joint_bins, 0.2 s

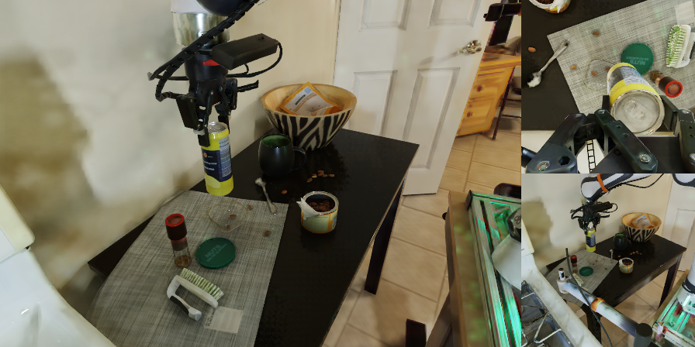R joints 20 13 -11 -106 5 119 14, 605 114 261, -2 3 -100, 13 99 3, 58. Camera 281 588 537, 37 -75 -54, -91 -41 -4

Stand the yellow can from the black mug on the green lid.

130 134 132 128 129 134 123 103
